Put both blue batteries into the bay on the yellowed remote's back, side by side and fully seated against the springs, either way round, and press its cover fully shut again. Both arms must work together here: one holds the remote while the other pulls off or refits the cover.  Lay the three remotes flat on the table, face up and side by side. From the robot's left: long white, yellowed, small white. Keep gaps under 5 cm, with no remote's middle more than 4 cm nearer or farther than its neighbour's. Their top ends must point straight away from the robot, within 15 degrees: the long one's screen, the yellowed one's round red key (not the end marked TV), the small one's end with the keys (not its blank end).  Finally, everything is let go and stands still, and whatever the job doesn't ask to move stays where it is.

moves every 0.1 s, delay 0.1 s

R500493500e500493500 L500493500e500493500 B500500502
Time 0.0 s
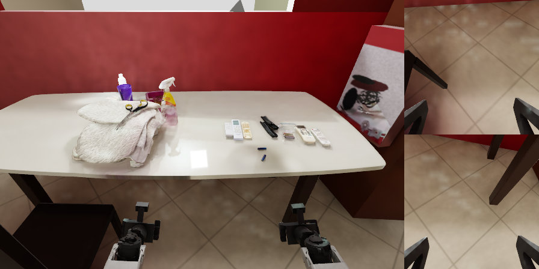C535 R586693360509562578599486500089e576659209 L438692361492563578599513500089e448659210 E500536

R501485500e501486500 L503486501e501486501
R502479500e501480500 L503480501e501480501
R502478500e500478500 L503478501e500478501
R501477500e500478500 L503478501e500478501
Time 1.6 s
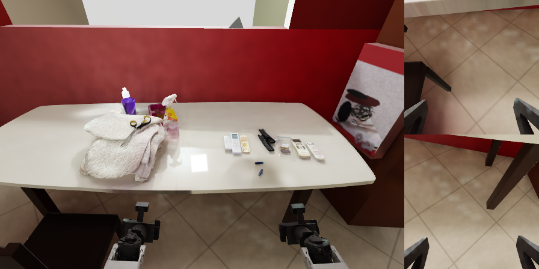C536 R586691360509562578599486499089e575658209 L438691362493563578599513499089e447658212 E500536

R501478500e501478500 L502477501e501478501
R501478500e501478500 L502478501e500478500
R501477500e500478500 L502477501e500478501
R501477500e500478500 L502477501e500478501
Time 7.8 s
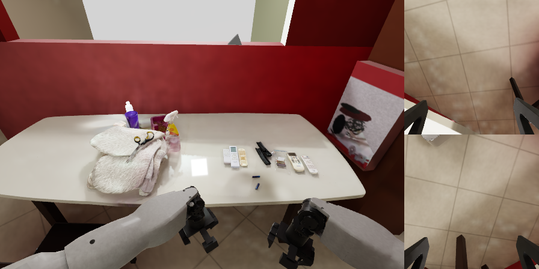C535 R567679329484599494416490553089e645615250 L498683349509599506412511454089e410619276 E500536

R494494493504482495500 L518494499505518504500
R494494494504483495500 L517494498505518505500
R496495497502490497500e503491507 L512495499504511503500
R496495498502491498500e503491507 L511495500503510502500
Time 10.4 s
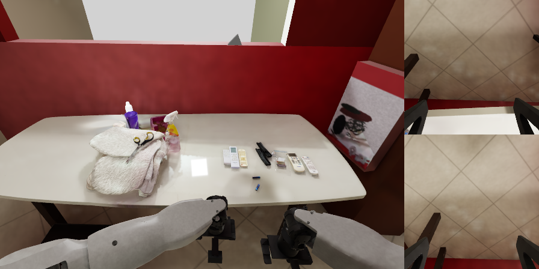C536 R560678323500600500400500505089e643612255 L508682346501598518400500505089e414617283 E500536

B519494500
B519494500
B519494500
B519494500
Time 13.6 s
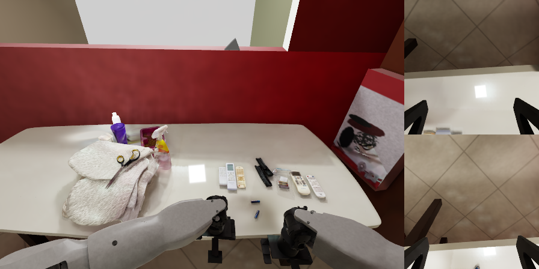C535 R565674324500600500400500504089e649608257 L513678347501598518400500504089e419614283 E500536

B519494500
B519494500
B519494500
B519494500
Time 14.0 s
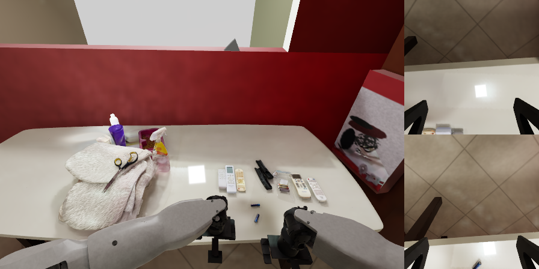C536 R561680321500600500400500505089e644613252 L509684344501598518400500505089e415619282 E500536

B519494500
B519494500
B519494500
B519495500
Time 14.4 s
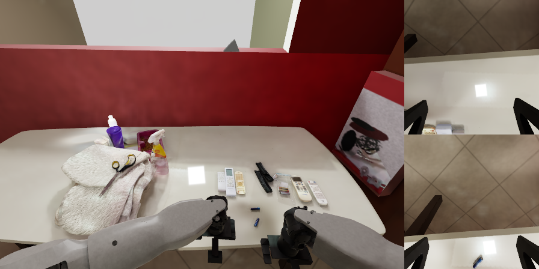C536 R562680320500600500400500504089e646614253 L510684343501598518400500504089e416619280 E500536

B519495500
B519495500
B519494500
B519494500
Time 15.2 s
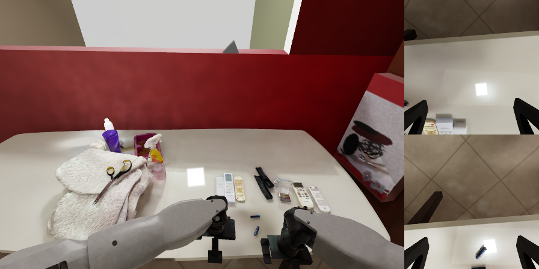C536 R563678322500600500400500505089e646612254 L511682346501598518400500505089e417617283 E500536

B519494500
B519494500
B519494500
B519494500
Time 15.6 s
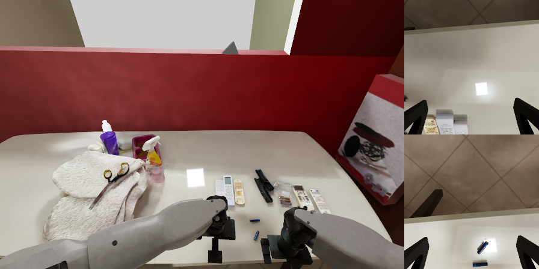C535 R562677320500600500400500506089e645611252 L510681344501598518400500506089e415617282 E500536

B519494500
B519494500
B519494500
B519494500
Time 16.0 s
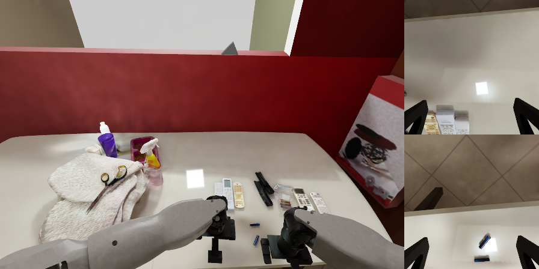C536 R558682322500600500400500505089e641616253 L507686345501598518400500505089e412622283 E500536

B519495500
B519495500
B519495500
B519494500
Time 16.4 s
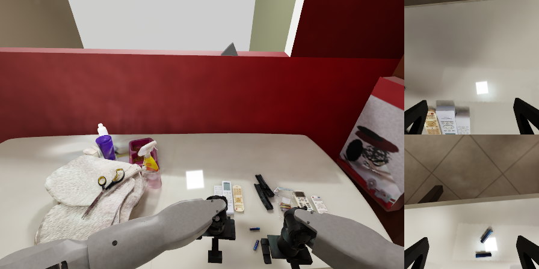C536 R564684321500600500400500505089e647618253 L512688345501598518400500505089e417623282 E500536

B518494500
B518494500
B519494500
B519494500
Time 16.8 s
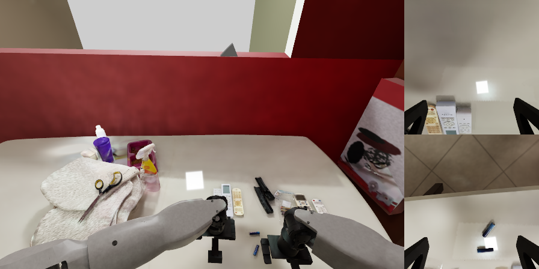C535 R563678316500600500400500505089e646612248 L511682340501598518400500505089e417617277 E500536

B519494500
B519494500
B519494500
B519494500
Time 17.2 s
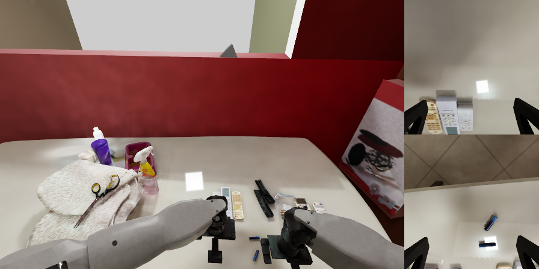C535 R563678320500600500400500505089e646612252 L511683343501598518400500505089e416618280 E500536

B519494500
B519494500
B519494500
B519494500
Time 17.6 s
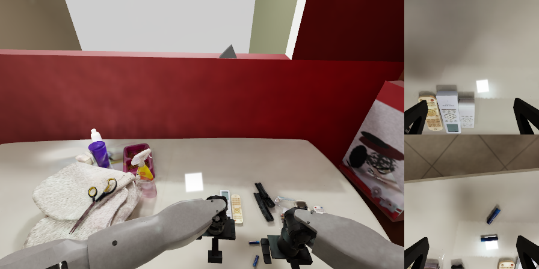C536 R564681323500600500400500505089e648615255 L513686346501598518400500505089e418621283 E500536

B519495500
B519495500
B519495500
B519494500
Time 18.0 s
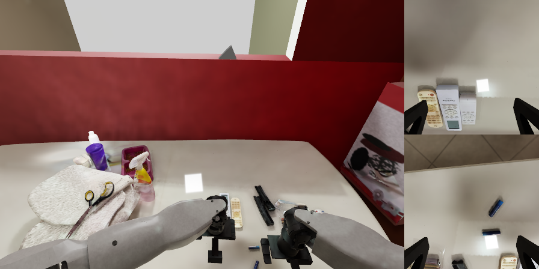C535 R562674325500600500400500505089e645608257 L511679349501598518400500505089e416614286 E500536

B519494500
B519494500
B519494500
B519494500
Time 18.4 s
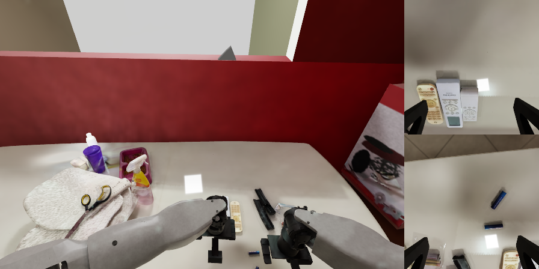C536 R563679323500600500400500505089e646613255 L512683347501598518400500505089e417618284 E500536

B519494500
B519494500
B519494500
B519494500
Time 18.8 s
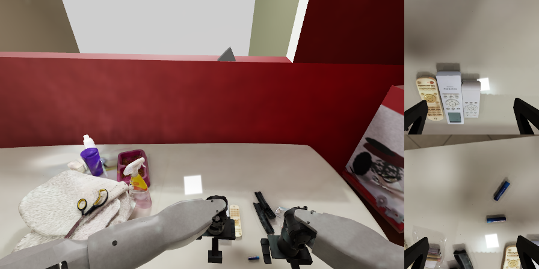C535 R566672326500600500400500504089e650606259 L514676349501598518400500504089e420612285 E500536

B519494500
B519494500
B519494500
B519494500
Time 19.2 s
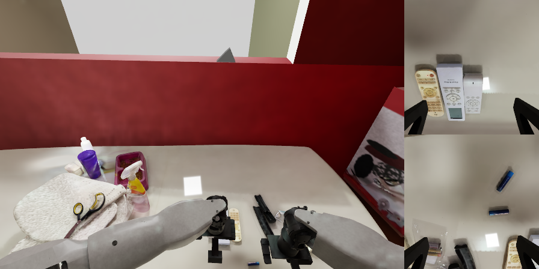C535 R561676323500600500400500505089e645610256 L509681347501598518400500505089e415616284 E500536

B519494500
B519495500
B519495500
B519495500
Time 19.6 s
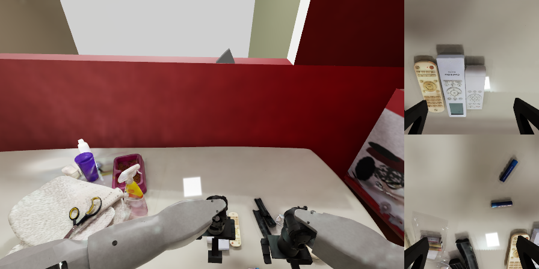C535 R561677324500600500400500505089e645611256 L510682347501598518400500505089e415617284 E500536

B519494500
B519494500
B519494500
B519494500
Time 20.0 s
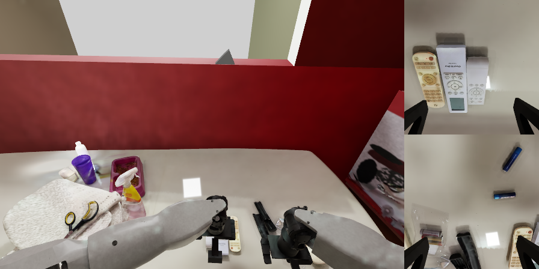C535 R562681319500600500400500505089e646615251 L511685343501598518400500505089e416620280 E500536

B519494500
B519494500
B519494500
B519494500
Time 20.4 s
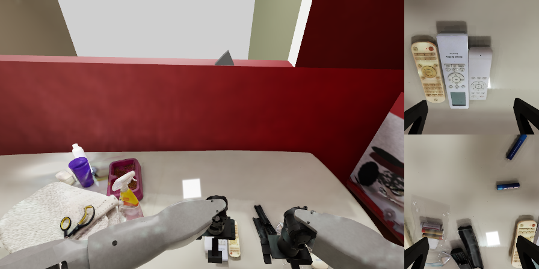C536 R564679323500600500400500504089e647613255 L512683346501598518400500504089e418619283 E500536

B519494500
B519494500
B519494500
B519494500
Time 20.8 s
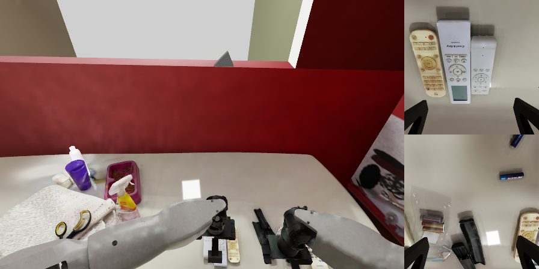C535 R558679323500600500400500504089e642613256 L506683346501598518400500504089e412618283 E500536

B519494500
B519495500
B519495500
B519495500
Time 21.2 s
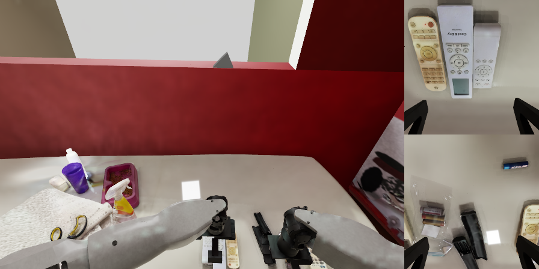C535 R560677321500600500400500505089e644611253 L508681344501598518400500505089e414616281 E500536

B519494500
B519494500
B519494500
B519494500
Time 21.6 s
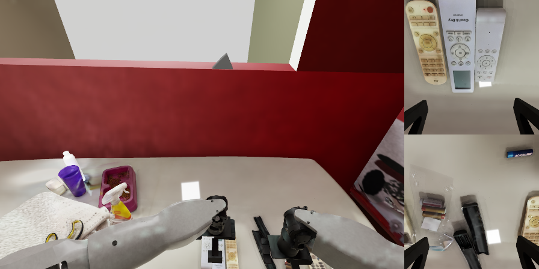C535 R563678324500600500400500505089e646612256 L511682347501598518400500505089e417617285 E500536

B519494500
B519494500
B519494500
B519494500
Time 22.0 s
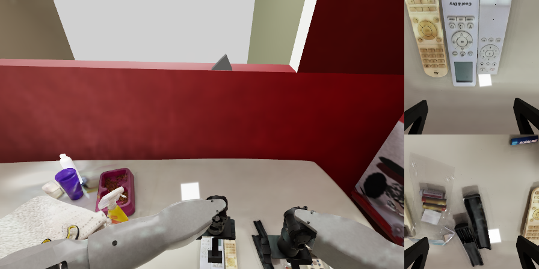C535 R561676322500600500400500506089e644610253 L509680346501598518400500506089e414616283 E500536

B519494500
B519494500
B519494500
B519494500
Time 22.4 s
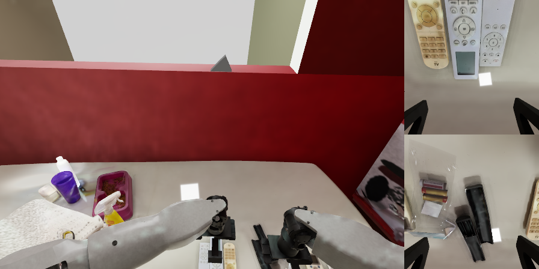C535 R560677323500600500400500505089e643611255 L508682346501598518400500505089e414617284 E500536

B519494500
B519495500
B519495500
B519495500
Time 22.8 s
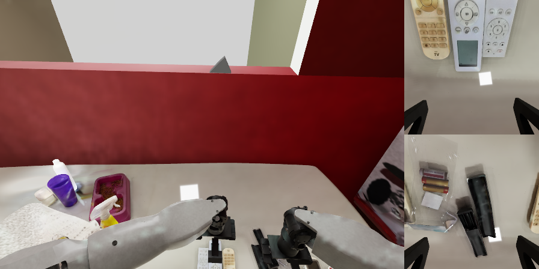C535 R558677321500600500400500506089e641611252 L507681345501598518400500506089e412617283 E500536

B519494500
B519494500
B514495500
B509497500
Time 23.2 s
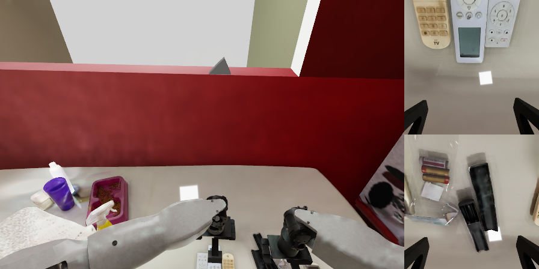C535 R562676325500600500400500504089e646610258 L510680348501598518400500504089e416615284 E500536

hold
hold
hold
hold
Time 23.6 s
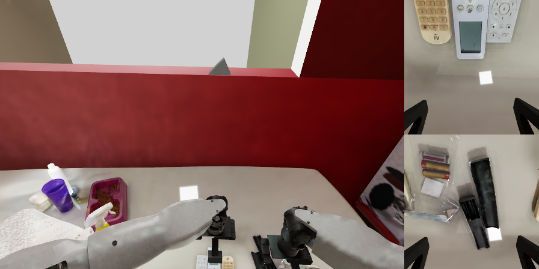C536 R560680320500600500400500506089e643614251 L509684344501598518400500506089e413619282 E500538

E501643
E501643
E500599
E500524
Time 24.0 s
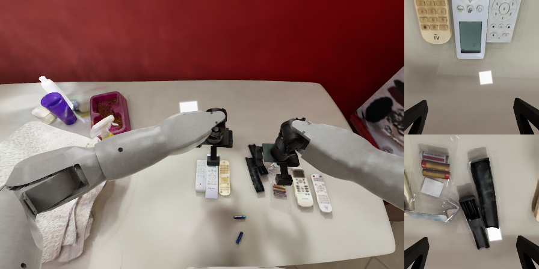C558 R563671324500600500400500505089e647605256 L511676347501598518400500505089e417611284 E500560

hold
hold
L500514499500499501470
L500527498500499501470
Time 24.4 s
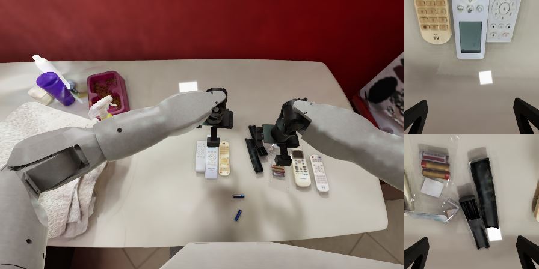C565 R558669320500600500400500504089e642603253 L506674343501598518400500504082e412609278 E500565

L501530495499500501484
L502528492
L502521496
L502516498
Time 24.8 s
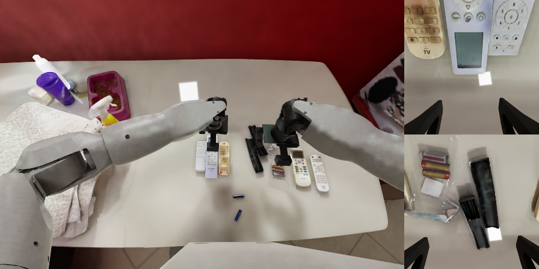C565 R558669320500600500400500504089e642603253 L506685342500598518400499504058e414612277 E500565

L502512498
L502508498
L502507498
L501508497
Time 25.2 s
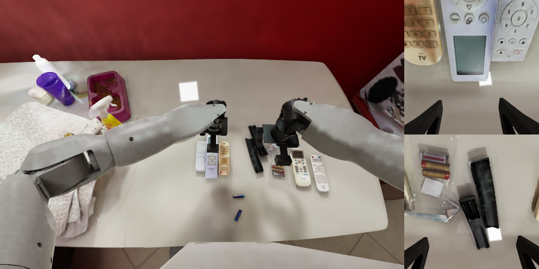C565 R558669320500600500400500504089e642603253 L506688342500598518400499504058e416613276 E500565

L501509497
L501509497
L502509497
L502507498
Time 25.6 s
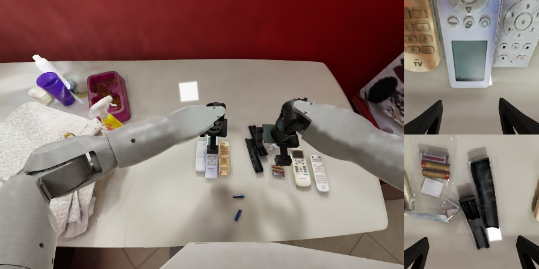C565 R558669320500600500400500504089e642603253 L506691342500598518400499504058e416614276 E500565

L501504497
L501501498
L501501498
L501501498
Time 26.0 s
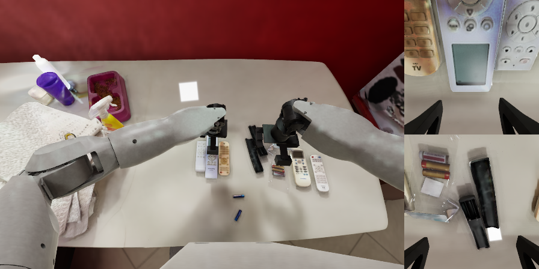C565 R558669320500600500400500504089e642603253 L507692342500598518400499504058e417615276 E500565

L501500498
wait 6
L500506501
L500512501
L500512500
L500510499
L500507500
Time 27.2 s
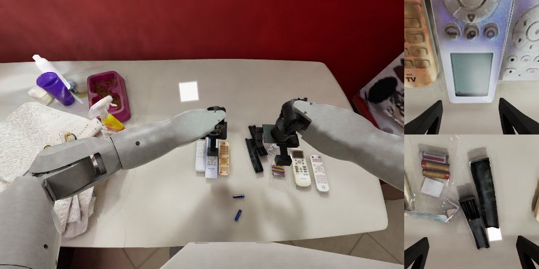C565 R558669320500600500400500504089e642603253 L507697342500598518400499504058e418616275 E500565

L500506501
L500505500
L500506500
L500506500
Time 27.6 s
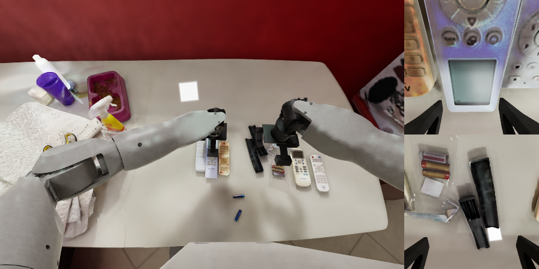C565 R558669320500600500400500504089e642603253 L507699342500598518400499504058e419617275 E500565

L499505500
L500503500
L500501500500500500460
L500500501500500500460
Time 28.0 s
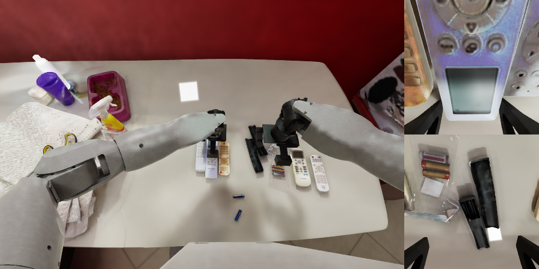C565 R558669320500600500400500504089e642603253 L507701342500598518400499504053e420617275 E500565

L500499501500500500460
L500499501500500500460
L500499501500500500460
hold
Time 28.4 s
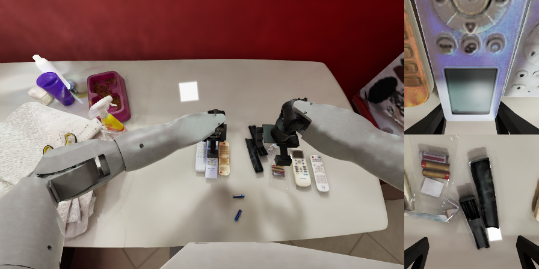C565 R558669320500600500400500504089e642603253 L507701342500598518400499504047e420617275 E500565

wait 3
L498492502
L496485504
L496479503
L498475503
L497472505
L498472503
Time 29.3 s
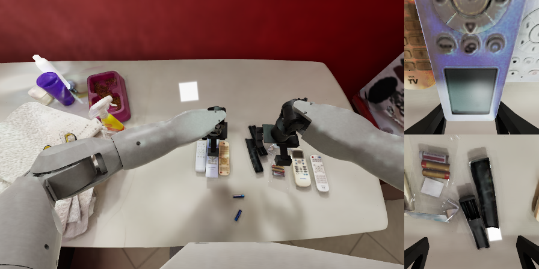C565 R558669320500600500400500504089e642603253 L507695342500599517400499504047e418616275 E500565

L499482501
L499491501
L498496500
L498497500
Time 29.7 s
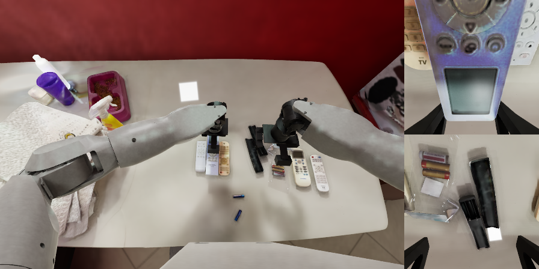C565 R558669320500600500400500504089e642603253 L507690342500598518400500504047e417614276 E500565

L498497500
L499497500
L499497500
L500497500
L500498501
L499498502
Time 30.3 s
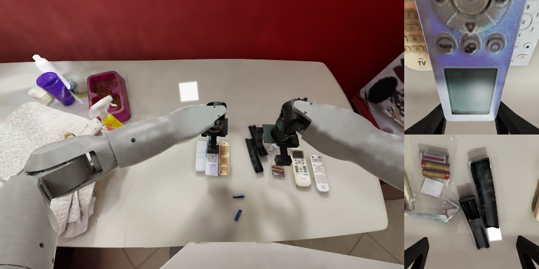C565 R558669320500600500400500504089e642603253 L507690342500598518400499504047e416614276 E500565

L500498501
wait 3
L485500499
L470500498500499500490
L459502498
L455503499
L458503497499499500490
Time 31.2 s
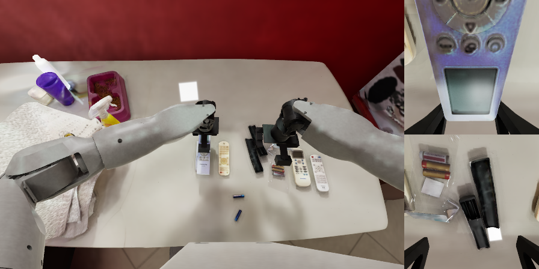C565 R558669320500600500400500504089e642603253 L496689343500598518400499503047e409612273 E500565

L462501496
L462500497500498500490
L460501497
L461501497
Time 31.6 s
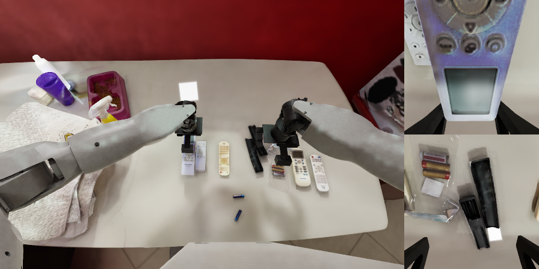C565 R558669320500600500400500504089e642603253 L481689342500598518400500502047e398608268 E500565

L460502497
L460502497500499501490
L461503497
L476503497
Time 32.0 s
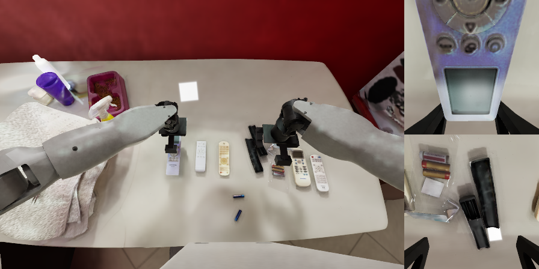C565 R558669320500600500400500504089e642603253 L466689342500598518400500501047e389604263 E500565

L482509496
L484513496
L485516495
L490517495
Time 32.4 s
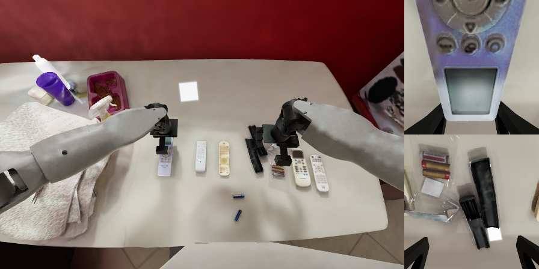C565 R558669320500600500400500504089e642603253 L459692341500598518400500501047e386603260 E500565

L495516497
L501514497
L503511497e504500504
L505510497e504500504
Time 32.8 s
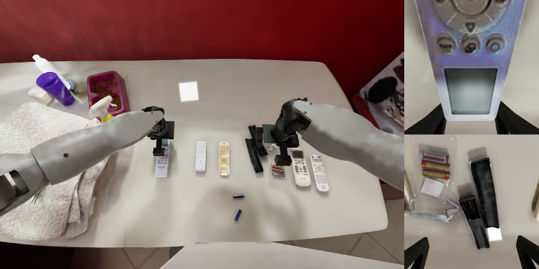C565 R558669320500600500400500504089e642603253 L455697341499598518400499500047e386603259 E500565

L504507499
L504504503
L503506501
L502506500
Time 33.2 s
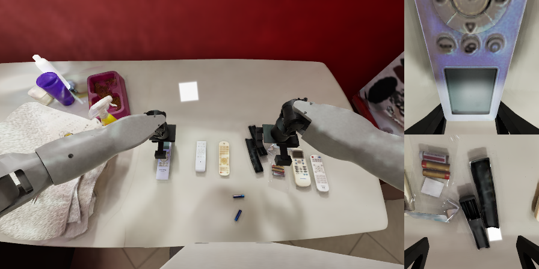C565 R558669320500600500400500504089e642603253 L456700340499599517400499501047e387604260 E500565

L502504498
L502502498
L502502498
L502502498
L502502498
L502501498
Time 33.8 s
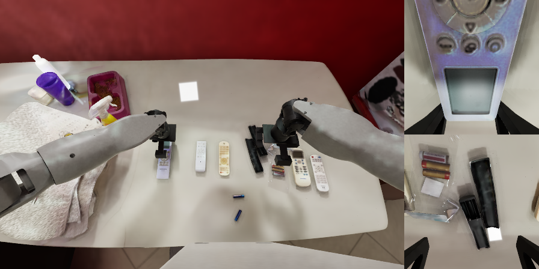C565 R558669320500600500400500504089e642603253 L457701341499598518400499500047e387604260 E500565

hold
hold
hold
hold
L500499500500499500514
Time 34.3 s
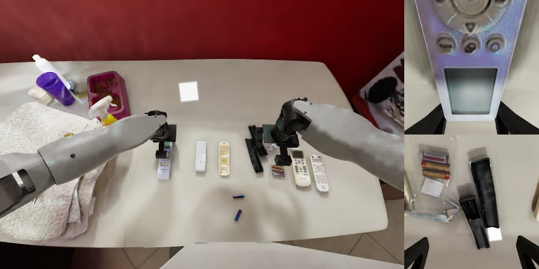C565 R558669320500600500400500504089e642603253 L457701341499598518400499501047e387604260 E500565

L500500500500499500514
L500500500500499500513
hold
hold
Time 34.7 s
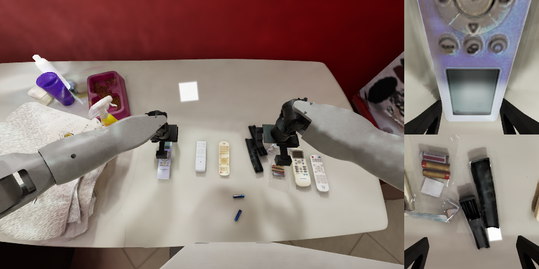C565 R558669320500600500400500504089e642603253 L457701341499598518400499500060e387605260 E500565

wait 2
L499484500
L499469501499499499500
L501460502
L495467508
